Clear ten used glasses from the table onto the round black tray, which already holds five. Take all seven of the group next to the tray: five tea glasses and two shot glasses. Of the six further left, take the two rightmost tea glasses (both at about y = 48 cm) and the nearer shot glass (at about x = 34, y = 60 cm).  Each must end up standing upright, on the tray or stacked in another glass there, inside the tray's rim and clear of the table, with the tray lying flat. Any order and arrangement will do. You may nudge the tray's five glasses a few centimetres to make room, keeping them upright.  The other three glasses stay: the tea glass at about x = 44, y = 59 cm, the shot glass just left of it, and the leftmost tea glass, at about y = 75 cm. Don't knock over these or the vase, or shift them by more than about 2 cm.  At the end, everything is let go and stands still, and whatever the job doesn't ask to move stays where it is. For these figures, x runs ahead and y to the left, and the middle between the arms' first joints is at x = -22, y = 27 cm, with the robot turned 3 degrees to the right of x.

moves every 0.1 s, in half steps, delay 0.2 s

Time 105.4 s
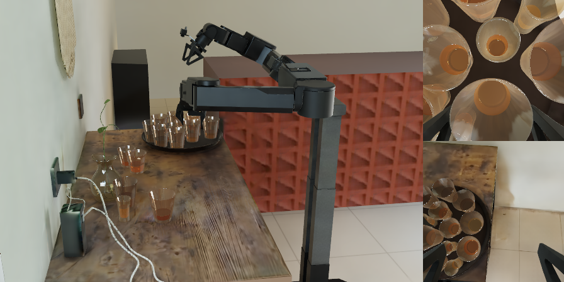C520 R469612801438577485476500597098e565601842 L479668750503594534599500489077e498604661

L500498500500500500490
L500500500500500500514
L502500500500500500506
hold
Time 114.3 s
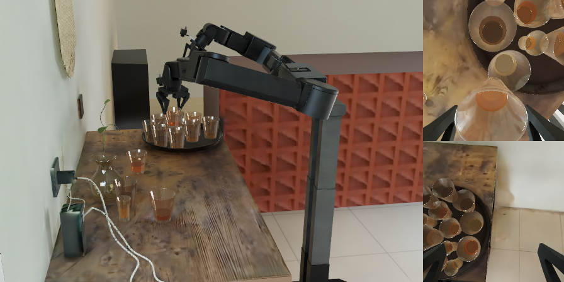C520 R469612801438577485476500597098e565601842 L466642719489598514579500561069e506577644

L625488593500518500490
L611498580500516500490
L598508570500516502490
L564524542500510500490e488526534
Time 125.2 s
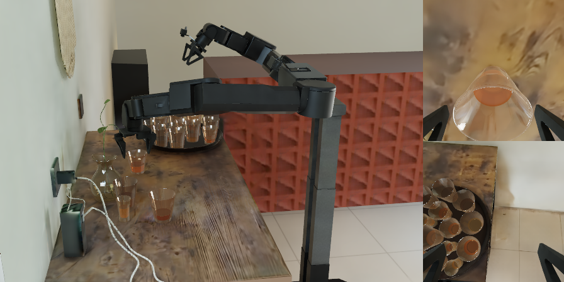C520 R469612801438577485476500597098e565601842 L432670665499600502587500549090e500599638

hold
L500500500500502498477
L500500500500502498477
L496500502500498500488
L498500500500498500492
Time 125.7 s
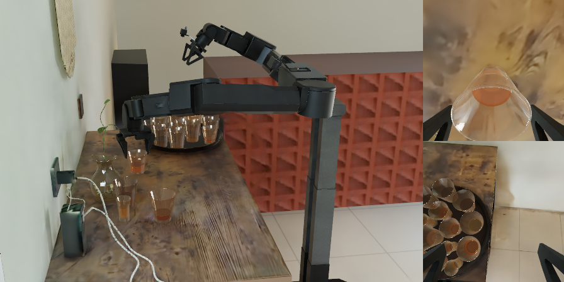C520 R469612801438577485476500597098e565601842 L432670665499600501588500548075e500599638

L500500500500500500492
L500500500500500500492
L502482502
L504464503
L514430518502508502490
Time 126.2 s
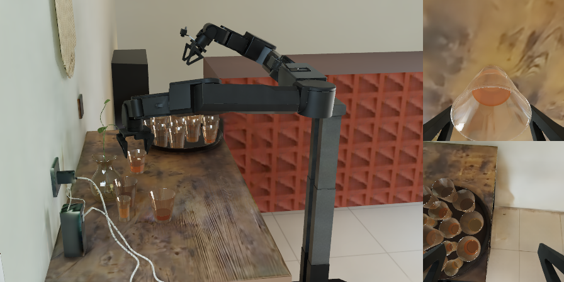C520 R469612801438577485476500597098e565601842 L432670665500600500587500549075e500598638

L524402529502516502490
L543388553502532504490
L557396565505544505490
L578422585502550502490
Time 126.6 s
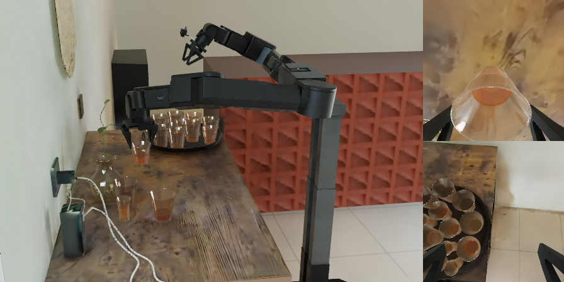C520 R469612801438577485476500597098e565601842 L437658672501600500592500539075e502591638

L585436594502550502490
L590448601502554500490
L591452611500554502490e520436548
L592458619500554502490e521438566
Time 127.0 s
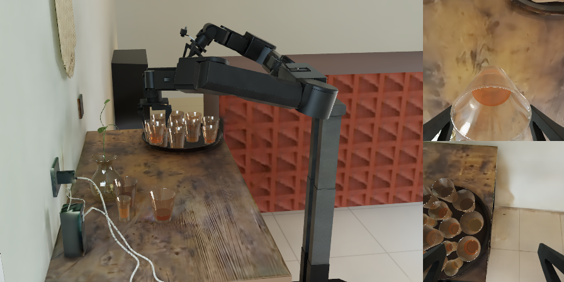C520 R469612801438577485476500597098e565601842 L452647688501600500600499506075e505580640

L595462611496556502490
L590474603498552500490
L590478605500550502490
L581484598501546504490
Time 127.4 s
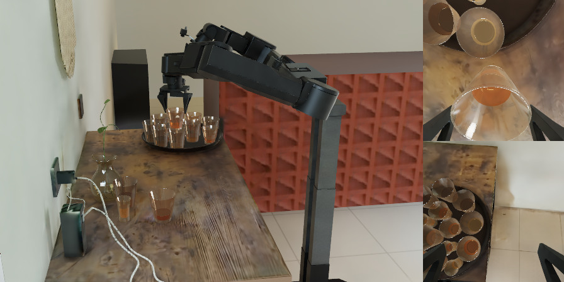C520 R469612801438577485476500597098e565601842 L470642710502600500596498470075e508572651

L574490587502542502490e514482561
L545510551500528502490e505496538
Re500500500 L516504516499512504490e497506508
L511512507502508500490
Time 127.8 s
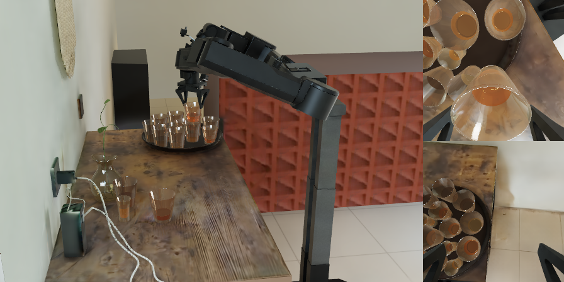C520 R469612801438577485476500597098e565601842 L483643727501600500584500446075e508572661

L507516505504506499490
L506520499
L506504499
L504494499
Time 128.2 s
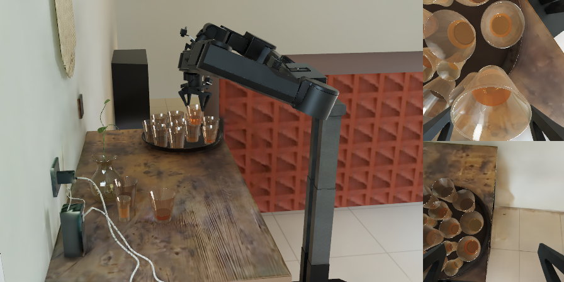C520 R469612801438577485476500597098e565601842 L483647728500600500582500443075e507574663

L502490500
L502490498
L502490498
L502490498
L500494498
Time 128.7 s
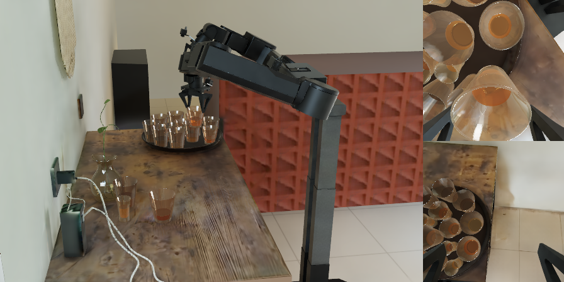C520 R469612801438577485476500597098e565601842 L484647728500600500582500442075e507575663

L498496496
L497496494
L497496494
hold
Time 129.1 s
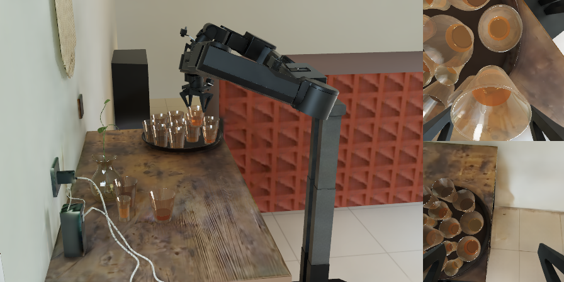C520 R469612801438577485476500597098e565601842 L485646728500600500581500442075e507575662

hold
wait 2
L500522500
L498544498
L504566498
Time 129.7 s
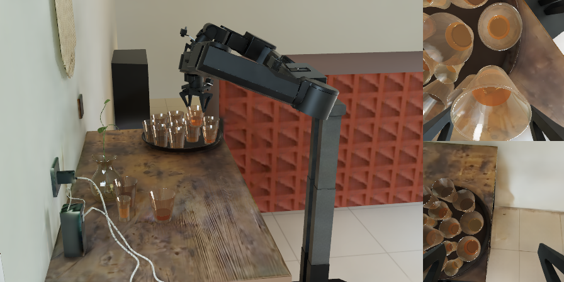C520 R469612801438577485476500597098e565601842 L483647728498600500582502442075e506576662

L508574497
L508550497
L506538497
L499538496
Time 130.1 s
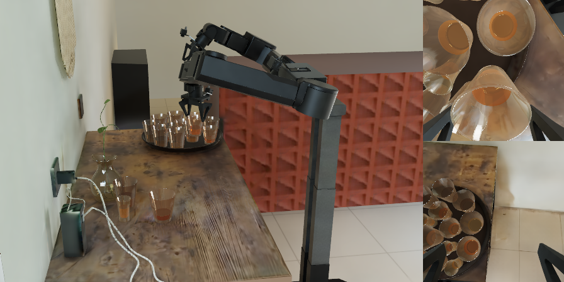C520 R469612801438577485476500597098e565601842 L484659728500600501581501442075e503583661

L501538496e487540494
L506534497e487540494
L506526501
L502518502
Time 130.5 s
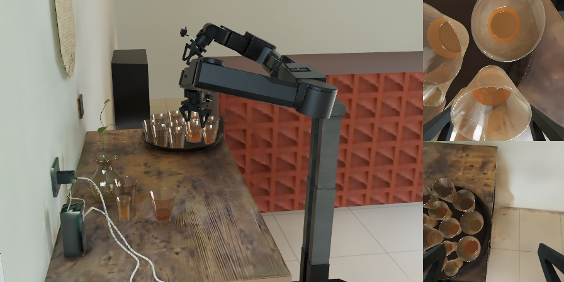C520 R469612801438577485476500597098e565601842 L484665727500600501582500442075e501588661

L500514500
L502514500
L504516501
L504516499
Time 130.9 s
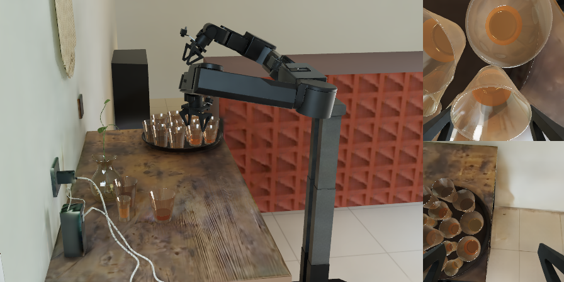C520 R469612801438577485476500597098e565601842 L483667727499600501582501442075e500591660

L502518500
L502514500
L504508499
hold
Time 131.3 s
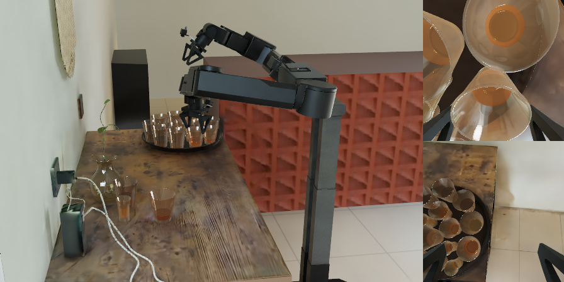C520 R469612801438577485476500597098e565601842 L484669727499600501581501442075e500593660

Le498510498
Le498510498
L504504501
hold
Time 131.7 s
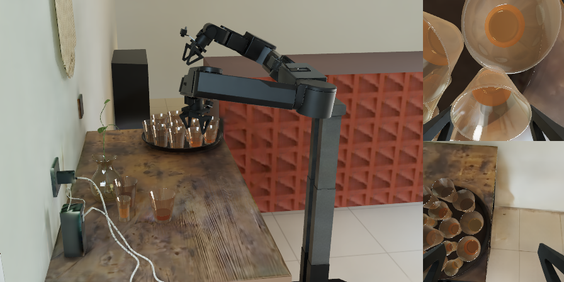C520 R469612801438577485476500597098e565601842 L484670727499600501582501442075e500593660

hold
hold
L500502500500500498514
L500502500500500498506
hold
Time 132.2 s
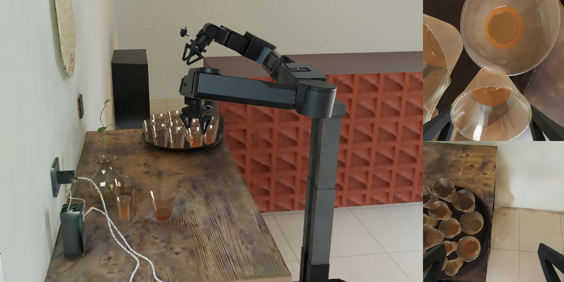C520 R469612801438577485476500597098e565601842 L484670727500600501581501442077e499594660

hold
hold
hold
hold
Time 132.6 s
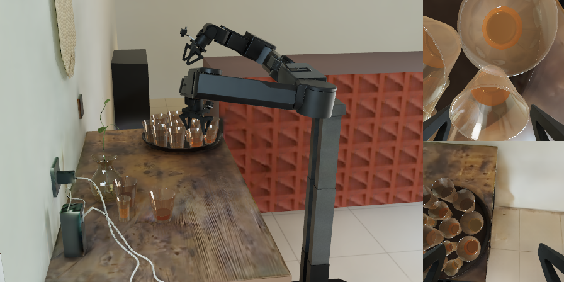C520 R469612801438577485476500597098e565601842 L484670727500600501581500442081e500593660

L498480500
L498462502
L496430499
L492400497
L492380471501500508519
L497376444501500506519
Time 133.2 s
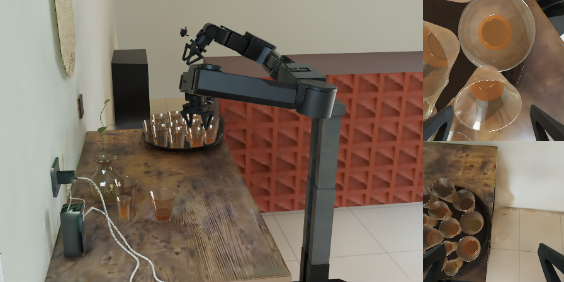C520 R469612801438577485476500597098e565601842 L486660727504600501581497442081e502587658

L504390409499500506511e549396427
L511408398499500506500e556402420
L519436397494502503500
L516456407
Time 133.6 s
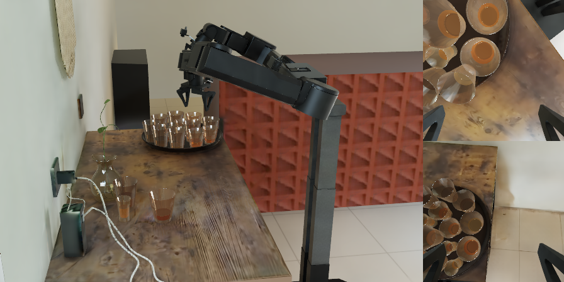C520 R469612801438577485476500597098e565601842 L486637714501600503582501442099e509571648

L517476431
L515484448
L512486466e526470484
L509490477e523472493
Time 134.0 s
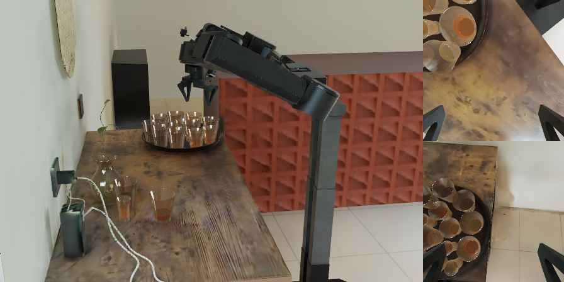C520 R469612801438577485476500597098e565601842 L488631700501600502582500443099e515563636

L502494482495502505500
L503500490
L503500494
L503502496
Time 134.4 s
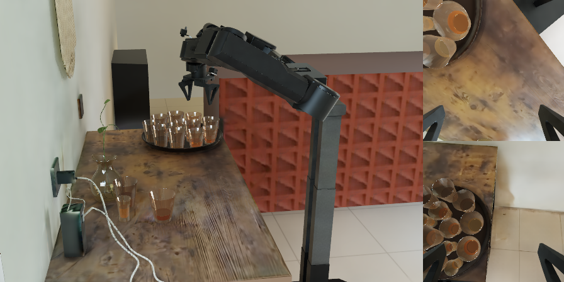C520 R469612801438577485476500597098e565601842 L488629697501600502582501442099e518560635

L503502496
L503502494
L503500496
L501498496
hold
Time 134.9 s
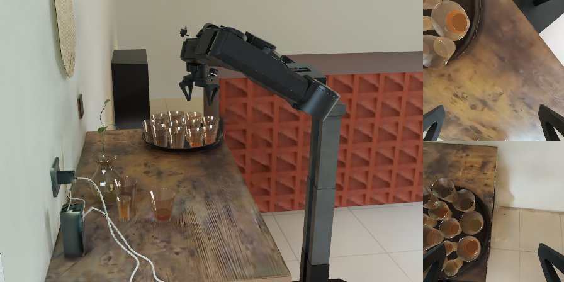C520 R469612801438577485476500597098e565601842 L489630697501600501581500442099e518560634

hold
hold
hold
hold
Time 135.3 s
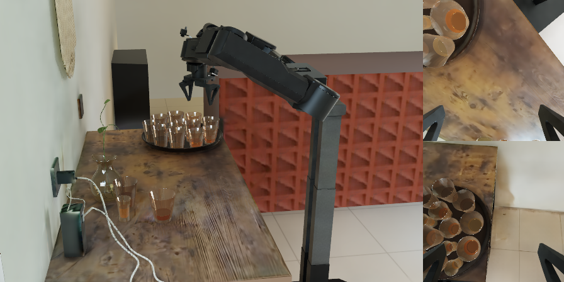C520 R469612801438577485476500597098e565601842 L489629697500600501581500442099e518560634

hold
hold
hold
hold
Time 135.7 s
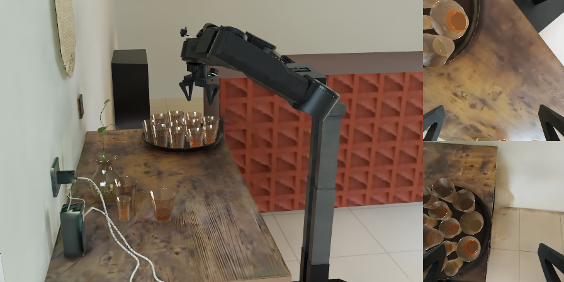C520 R469612801438577485476500597098e565601842 L489629697500600501581500442099e518560634

hold
hold
hold
hold
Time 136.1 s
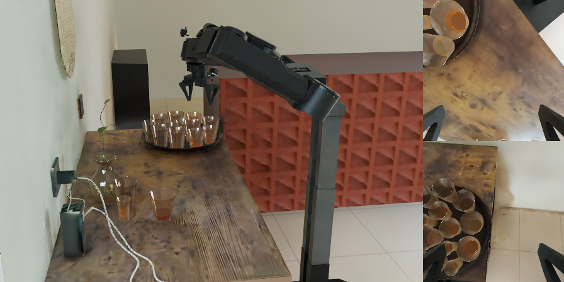C520 R469612801438577485476500597098e565601842 L489629697500600501581500442099e518560634

hold
hold
hold
hold
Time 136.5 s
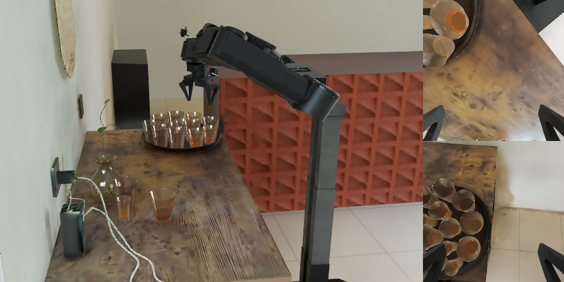C520 R469612801438577485476500597098e565601842 L489629697500600501581500442099e518560634

done
